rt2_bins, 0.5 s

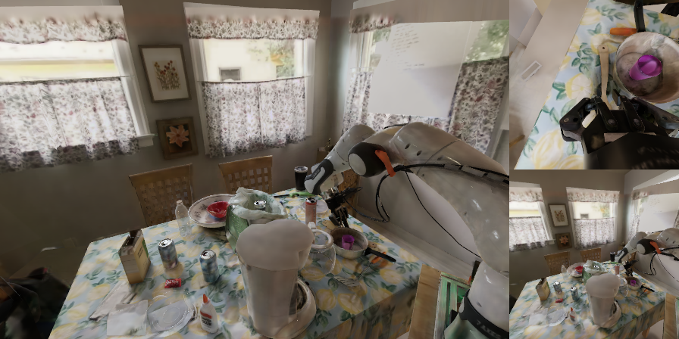R 450 -395 31, -50 7 -86, 12 99 1, 34. Camera 158 552 722, 63 -68 -36, -75 -66 -7

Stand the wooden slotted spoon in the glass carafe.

0 128 128 124 128 128 128 156
